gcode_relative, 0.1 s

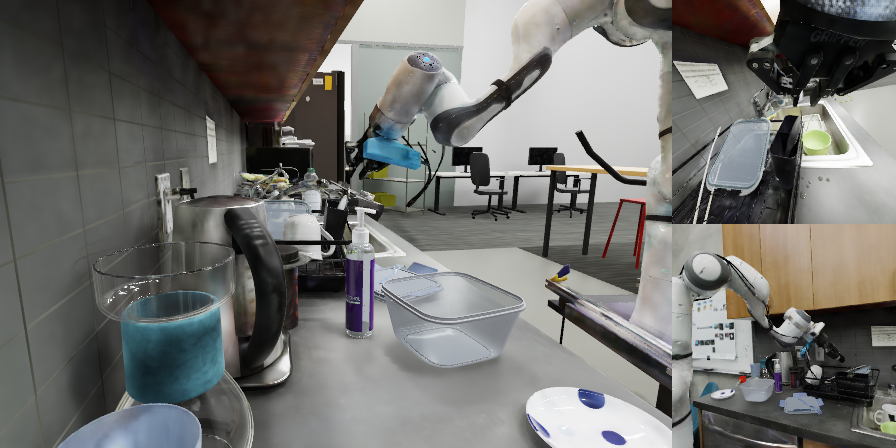R 606 -314 242, 34 -63 -69, -94 -26 -23, 27. Camera 701 722 304, -4 -98 -19, -100 4 0

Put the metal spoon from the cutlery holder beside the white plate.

G91 G1 X-0.6 Y0.2 Z-0.3 A0.0 B0.0 C0.0 S27.0
